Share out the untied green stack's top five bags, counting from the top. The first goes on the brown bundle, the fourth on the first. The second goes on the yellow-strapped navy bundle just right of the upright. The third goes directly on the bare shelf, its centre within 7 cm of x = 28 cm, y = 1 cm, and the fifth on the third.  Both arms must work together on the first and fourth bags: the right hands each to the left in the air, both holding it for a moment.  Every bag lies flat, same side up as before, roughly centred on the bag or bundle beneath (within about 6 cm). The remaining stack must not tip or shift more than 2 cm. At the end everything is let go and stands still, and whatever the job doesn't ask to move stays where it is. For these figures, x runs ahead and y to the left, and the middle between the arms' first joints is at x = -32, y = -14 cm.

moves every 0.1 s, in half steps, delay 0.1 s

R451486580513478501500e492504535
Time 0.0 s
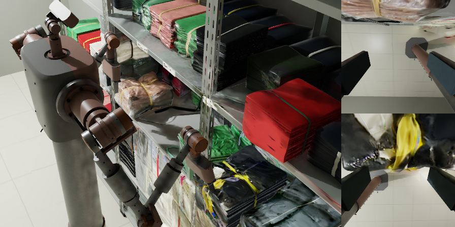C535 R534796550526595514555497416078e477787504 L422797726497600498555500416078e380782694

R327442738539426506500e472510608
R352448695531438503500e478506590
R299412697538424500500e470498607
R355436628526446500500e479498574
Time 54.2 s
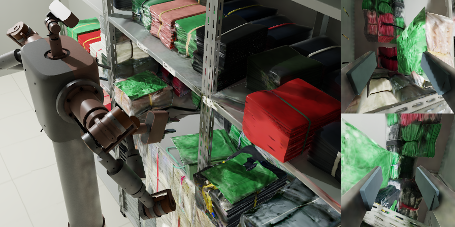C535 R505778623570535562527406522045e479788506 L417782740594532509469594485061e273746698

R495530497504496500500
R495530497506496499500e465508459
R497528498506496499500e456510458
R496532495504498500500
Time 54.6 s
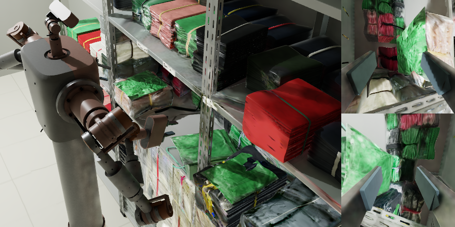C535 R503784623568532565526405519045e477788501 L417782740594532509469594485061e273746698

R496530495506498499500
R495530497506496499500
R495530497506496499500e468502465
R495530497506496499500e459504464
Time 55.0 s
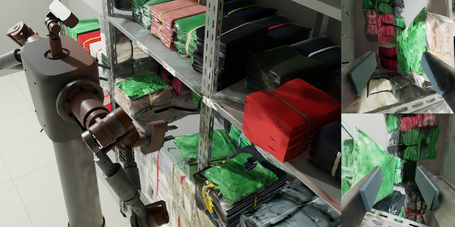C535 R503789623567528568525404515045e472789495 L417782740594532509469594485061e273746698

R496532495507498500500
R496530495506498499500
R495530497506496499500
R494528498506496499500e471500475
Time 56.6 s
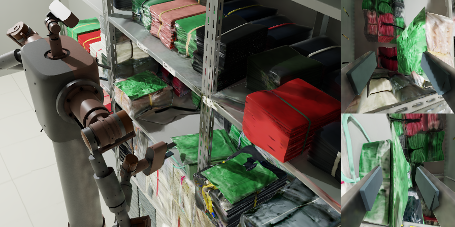C535 R502812622563519575523403505045e458789483 L417782740594532509469594485061e273746698

R520514506
R525506506e501502506
R526500507e503502507
R529500507
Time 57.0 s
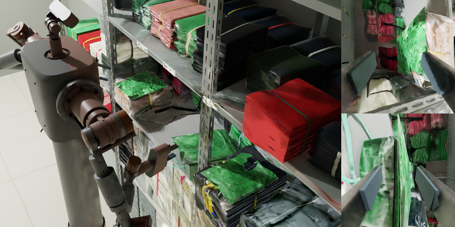C535 R506814623563519575524403505045e460789484 L417782740594532509469594485061e273746698

R523490505
R521478504
R518472505
R518472505
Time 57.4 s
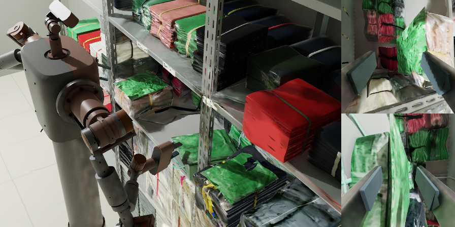C535 R510811624563519575524403505045e462789485 L417782740594532509469594485061e273746698

R511482502500500500460
R504494500500500500460
R500498500500500500475
R500498500500500500491
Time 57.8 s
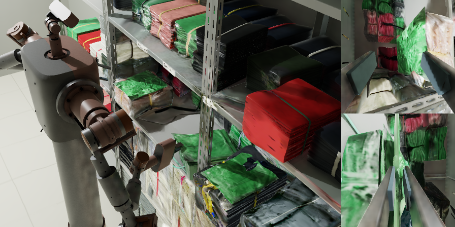C535 R511808625563519575524403505009e464789486 L417782740594532509469594485061e273746698

R500500500500500500491
R500500500500500500491
R493456507503496492491
R487414517505492482491
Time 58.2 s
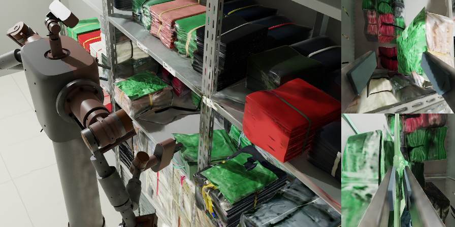C535 R511806625563518576522403505009e465789486 L417782740594532509469594485061e273746698

R482396531507490481491
R481400540505490484491
R484410559504490490491
R486420574504490493491
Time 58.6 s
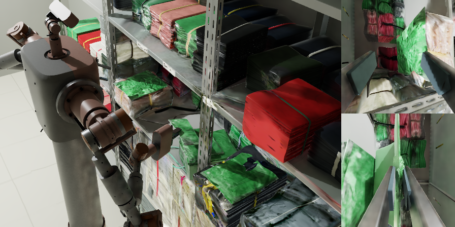C535 R508784635558508581509401504009e472788493 L417782740594532509469594485061e273746698

R489428585504488498491
R491434589503488499491
R491436592502490501491
R490436593502490501491
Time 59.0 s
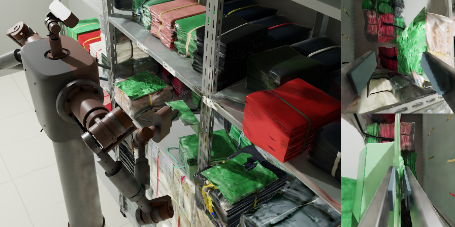C535 R506772652552508585509400504009e481786510 L417782740594532509469594485061e273746698

R489434592503488499491
R489436592501488498491
R491436592500488500491
R490434593502488501491e527466591
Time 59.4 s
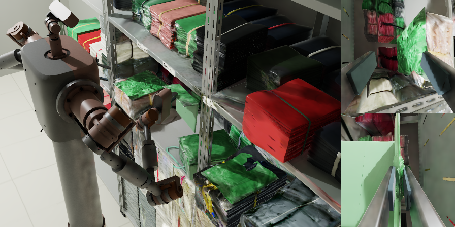C535 R504761669545508589509400504009e488782524 L417782740594532509469594485061e273746698

R493458555503494499491e508482555
R496484517
hold
hold
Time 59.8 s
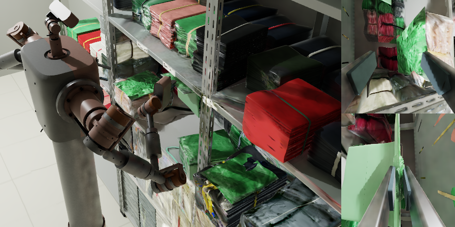C535 R503755676543506590508400503009e490779533 L417782740594532509469594485061e273746698

hold
hold
hold
hold
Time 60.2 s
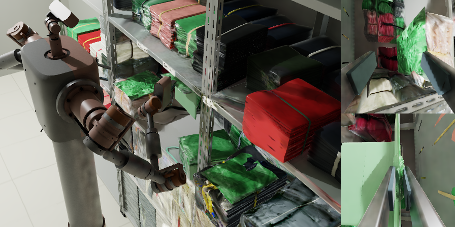C535 R503755676543506590508400503009e491779534 L417782740594532509469594485061e273746698

R500504507e502498504
R504518527498498503491e505492515
R507538549495494504491e507486530
R510552570496492507491e509480541
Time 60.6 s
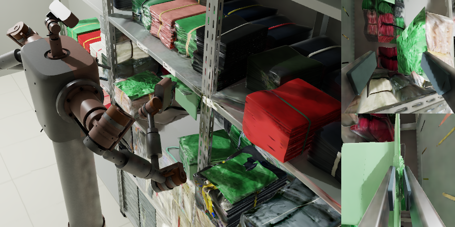C535 R504760681541509591510401505009e491778537 L417782740594532509469594485061e273746698

R514564582495494508491e509474553
R519570586493494507491e509468560
R523572583493492507491e508464562
R530572576493494507491e506462561
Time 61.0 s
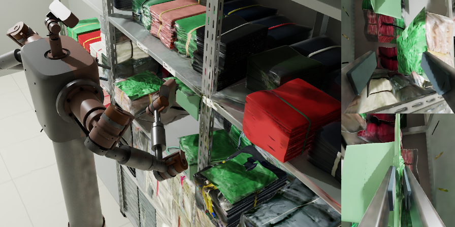C535 R507775698535515592515402510009e493772547 L417782740594532509469594485061e273746698

R534564566493496507491e505462560
R536554556494498506491e503464554
R534542543497500505491e502468546
R527528532e500474533
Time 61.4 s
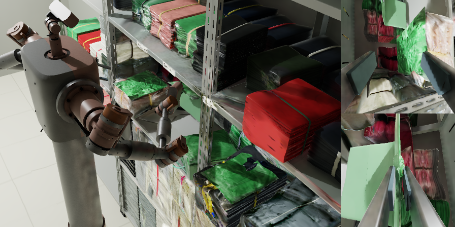C535 R515787710533520592521403514009e494765557 L417782740594532509469594485061e273746698

R517516518499500502491e499484521
R507506507e500494507
hold
hold
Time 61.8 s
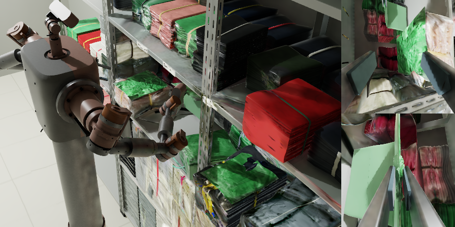C535 R517789711533521592522403514009e494763560 L417782740594532509469594485061e273746698

hold
hold
R482512491e491512492
R441544470500498500491e463546469
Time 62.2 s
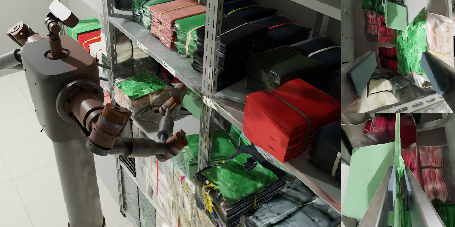C535 R516788711533520592521403514009e491766558 L417782740594532509469594485061e273746698

R401574444e428578442
R386580425e404590424
R401562425e404578424
R440540445e430548446
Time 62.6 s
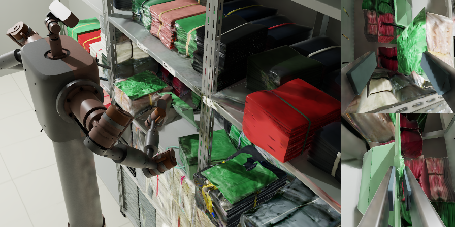C535 R494802699531520593521403514009e479777549 L417782740594532509469594485061e273746698

R477518473e470520476
R495504492
hold
hold
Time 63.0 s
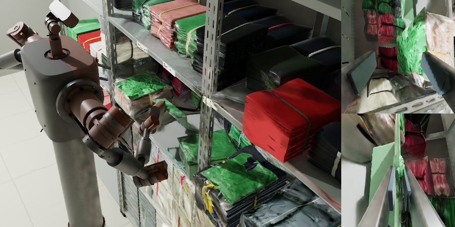C535 R492804695532521593522403514009e472782543 L417782740594532509469594485061e273746698

hold
R495510497499502502491
R489520491498502503491
R485524490496500502491
R485524490496500502491
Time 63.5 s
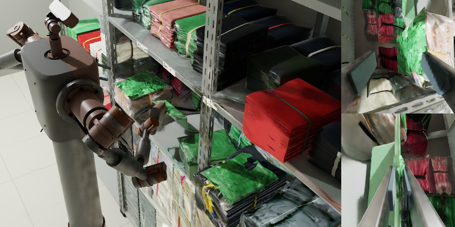C535 R491808694533523592522404516009e471783542 L417782740594532509469594485061e273746698

R485522490497500505491
R484524488
R483524489498500503491e478508490
R485526490497502505491
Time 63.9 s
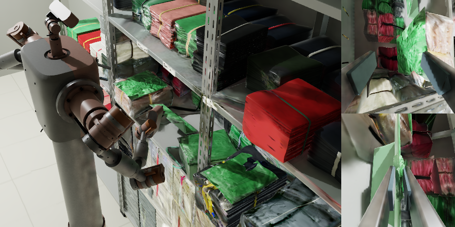C535 R488812692532525592525405517009e468784541 L417782740594532509469594485061e273746698

R488524490497502505491
R487524491
R487526491498500503491
R487528491497500505491
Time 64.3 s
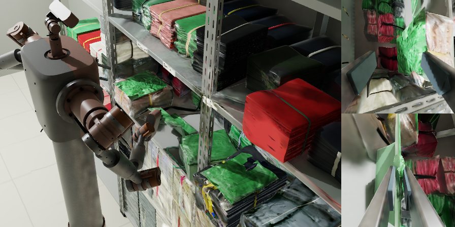C535 R485816690531527591527405518009e465785540 L417782740594532509469594485061e273746698

R489528491
R489530491497500505491
R491530492497500505491
R493528493497500505491
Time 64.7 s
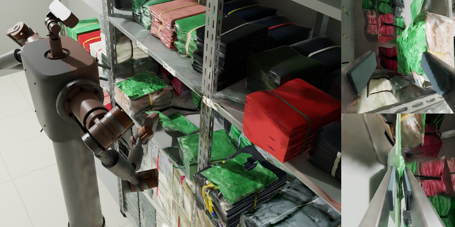C535 R483821689530529591530407520009e463786539 L417782740594532509469594485061e273746698

R493530493
R492528495498500503491
R492530495496502502491
R492528495498500503491
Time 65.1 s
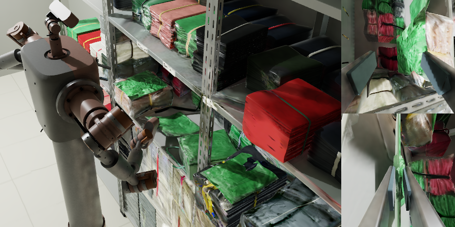C535 R482828687530532590532408522009e461786539 L417782740594532509469594485061e273746698

R492528495497500505491
R493528496
R497516498499500502517
R497506498499500502517
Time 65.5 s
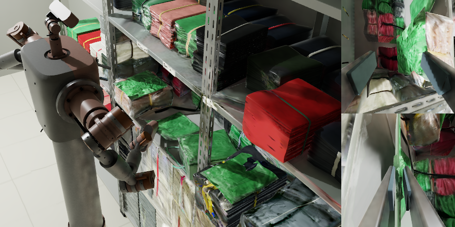C535 R480833686530534589535409523018e459786539 L417782740594532509469594485061e273746698

R500500500500500500508
hold
hold
hold
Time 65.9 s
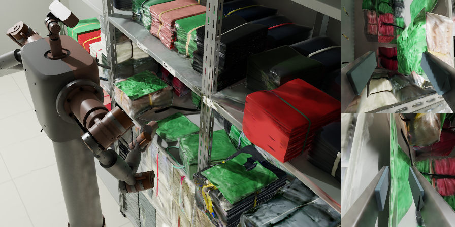C535 R480832687529534589535409523026e459786539 L417782740594532509469594485061e273746698

R489490488
R478480474
R461464461500500500508
R454458449500500500508
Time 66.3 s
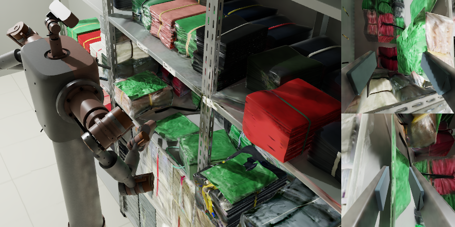C535 R476828682530534589534409523031e458788534 L417782740594532509469594485061e273746698

R449450442499500502512
R454446435497502501510
R487440435493510496505
R519436434490516494500e470508462
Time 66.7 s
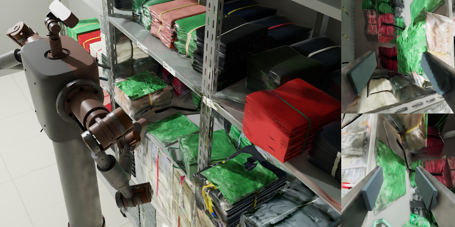C535 R468817670533536587534409525044e456791523 L417782740594532509469594485061e273746698

R541434436488520492500e473504476
R547436437485524493500
R549436441484524492500
R549436441485522493500
